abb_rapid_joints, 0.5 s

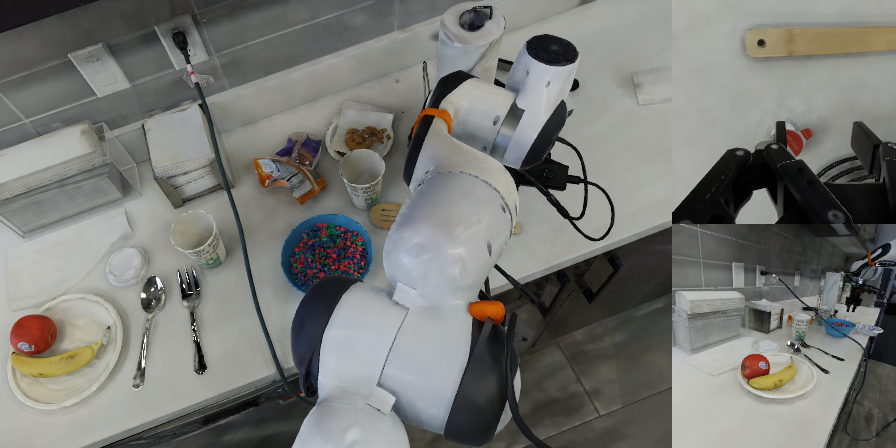R joints -36 45 -4 -71 8 119 -19, 601 -466 81, 6 3 -100, 42 91 5, 53. Camera 95 -143 954, 50 0 -87, -21 -97 -12
MoveAbsJ [-36.3,45.4,-3.8,-71.4,8.1,119.2,-18.9], vmax, fine, tool0;
g_MoveTo 52.5;

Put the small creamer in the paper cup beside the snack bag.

MoveAbsJ [-37.1,48.2,-2.8,-68.3,6.9,124.2,-28.0], vmax, fine, tool0;
g_MoveTo 52.1;
